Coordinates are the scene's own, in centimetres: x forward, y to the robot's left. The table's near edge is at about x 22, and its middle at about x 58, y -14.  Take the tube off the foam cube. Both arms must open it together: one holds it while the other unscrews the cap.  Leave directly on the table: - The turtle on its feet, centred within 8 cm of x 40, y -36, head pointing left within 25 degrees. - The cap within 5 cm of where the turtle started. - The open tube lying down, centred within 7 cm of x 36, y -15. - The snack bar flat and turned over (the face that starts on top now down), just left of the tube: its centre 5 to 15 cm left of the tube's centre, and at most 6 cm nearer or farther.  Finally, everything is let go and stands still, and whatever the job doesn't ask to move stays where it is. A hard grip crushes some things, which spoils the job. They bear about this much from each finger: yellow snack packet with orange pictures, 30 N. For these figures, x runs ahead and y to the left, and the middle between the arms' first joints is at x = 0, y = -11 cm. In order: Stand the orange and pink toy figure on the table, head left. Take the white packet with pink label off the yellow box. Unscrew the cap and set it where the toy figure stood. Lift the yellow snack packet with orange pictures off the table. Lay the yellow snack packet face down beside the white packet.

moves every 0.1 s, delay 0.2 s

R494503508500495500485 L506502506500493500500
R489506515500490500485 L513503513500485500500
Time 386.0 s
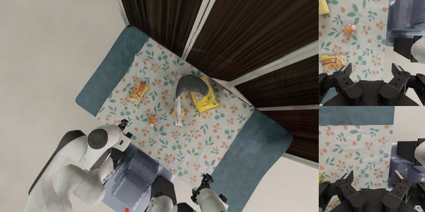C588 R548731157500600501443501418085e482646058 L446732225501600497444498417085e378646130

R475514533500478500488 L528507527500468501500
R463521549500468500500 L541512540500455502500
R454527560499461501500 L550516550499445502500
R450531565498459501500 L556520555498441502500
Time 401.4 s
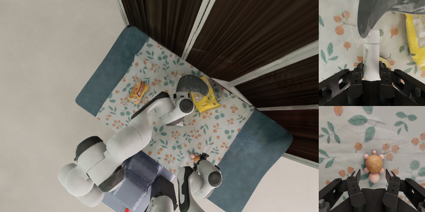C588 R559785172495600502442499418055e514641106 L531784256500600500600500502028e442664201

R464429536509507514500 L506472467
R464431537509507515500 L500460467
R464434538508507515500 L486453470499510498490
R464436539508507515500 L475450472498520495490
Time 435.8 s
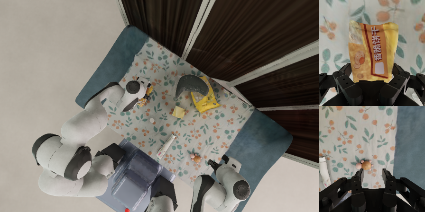C588 R574750176499600501582501443041e509638089 L471788277506600498586494450085e409654207

R434492553514499521500 L525457427486505479500
R430491557514498522500 L527460427486505478500
R431490558515498522500 L529460427486505477500
R432491559515498522500 L531460428486506477500
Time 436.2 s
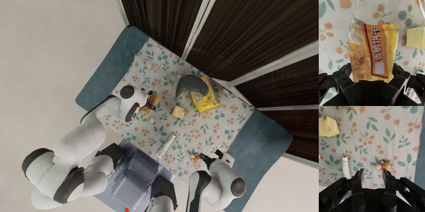C588 R556749190482597513579523443041e509638090 L482776257528594482581467452085e408646194

R433493561515498522500 L532459430487506476500
R434495563515498522500 L534459431488505476500
R435496564514498521500 L527465444491504479500
R436497565514498521500 L521471456494504483500
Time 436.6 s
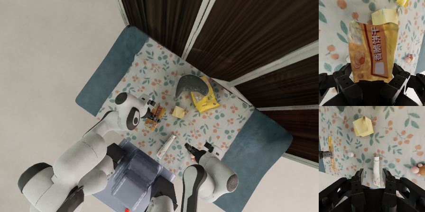C588 R534745205460587528571549449041e509638093 L493767236549580466569441459085e410642183

R448498556512498517500 L512479474497503489500
R460499547510498513500 L507484485500503493500
R478500532507498508500 L506487492501502495500
R491500522504499505500 L505488494501502495500
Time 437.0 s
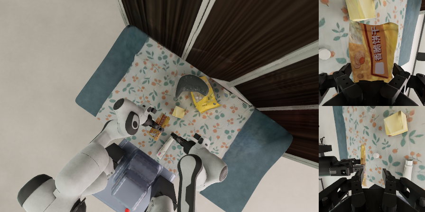C588 R516744219445575538561566457041e509639100 L497762227556573460562431462085e412640176

R497499515503499503500 L505489494501502495500
R499499512503499503500 L505489494501502495500
R498499511503499503500 L503491495501502497500
R498500511502499502500 L501494497
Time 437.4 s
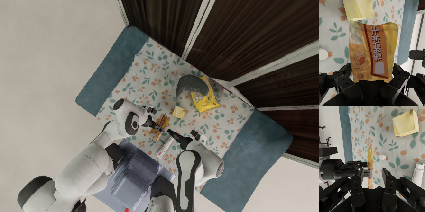C588 R514744222444573539559568458041e508639104 L498761226558571460560430462085e412640174

R499501509 L500497499
R499501506
R500501503
hold
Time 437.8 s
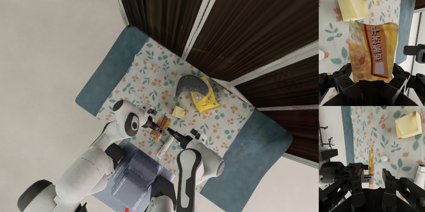C588 R513744225443571540559570459041e508639105 L498759225558571460559430460085e413640172

hold
R500498499
R500498499
R499499499
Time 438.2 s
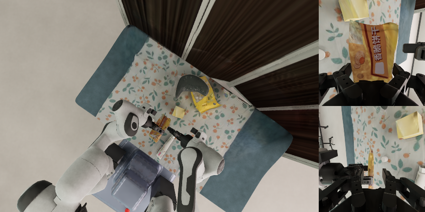C588 R513744225442571540558570459041e508640106 L498759225558571460559430460085e413640172

R499499498
R499499498
R500499498
hold
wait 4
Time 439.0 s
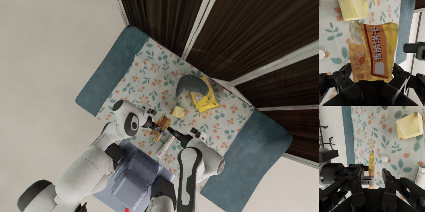C588 R513744225442571540558570460041e508640106 L498760225558571460559429461085e413640172

L501499502
hold
hold
R499500498
hold
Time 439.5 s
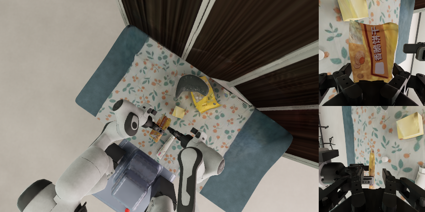C588 R513744225442571540558570460041e508640106 L498759225558570460558429460085e413640172

hold
hold
hold
hold
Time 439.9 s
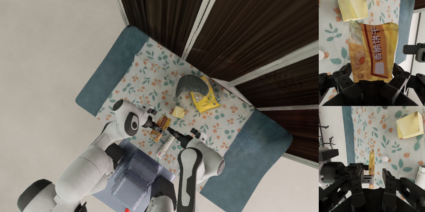C588 R513744225442571540558570460041e508640106 L499759225558570460558429460085e413640172

hold
R497504503
R493508505
R485516510
R479523515
R478528519
R480531521
R486528519
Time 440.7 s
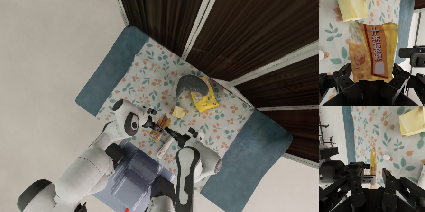C588 R508746226441570539557571459041e508640108 L498759225558570460558429460085e413640172

R492523518
R497516516502500498479
R500511515503500498479
R501511513502500498483 L502498498
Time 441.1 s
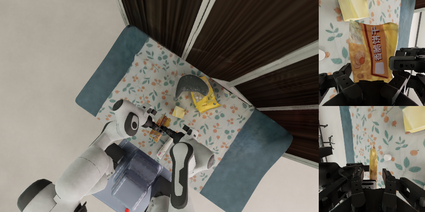C588 R504751228440570539557571458038e507641111 L498760226558571460559430460085e413640173

R501513511501500498491 L502497497
R500514511 L504496495
R500514511 L504496495
R500514511 L504496495
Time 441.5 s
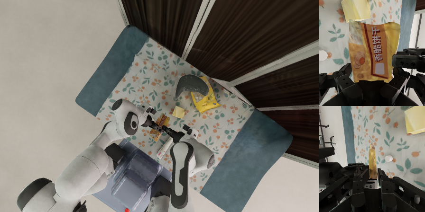C588 R504751228440570539557571459021e507641112 L497760226558571461559430461085e412640173

R500514511 L504496495
R500514511 L504496495
R500514511 L504496495
R500514510 L503497495
R500514510501500498494 L503497495
R500514510501500498494 L503497495
R500515510 L503497495
R500516510 L503497495
R500516510 L503497495
